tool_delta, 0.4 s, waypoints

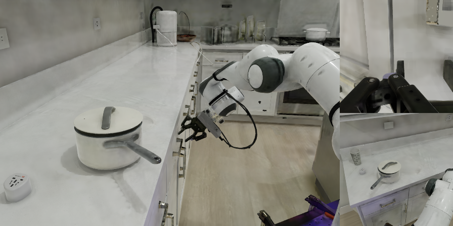R 66 611 1235, -72 69 9, -68 -72 11, 45. Camera 449, 0 37 93, 100 0 0

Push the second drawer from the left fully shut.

R497489464500499499542
